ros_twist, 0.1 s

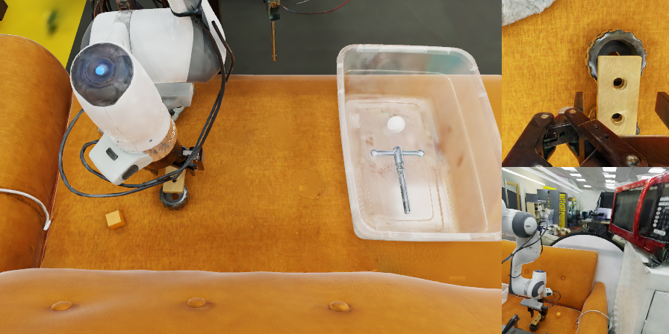R 453 -52 45, -15 2 -99, 4 100 2, 72. Camera 772 103 674, -46 0 -89, 1 100 0

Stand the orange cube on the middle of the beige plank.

twist: {linear: {x: -0.008, y: -0.006, z: 0.096}, angular: {x: 0.00, y: 0.00, z: 0.00}}
gripper: {position: 0.072}
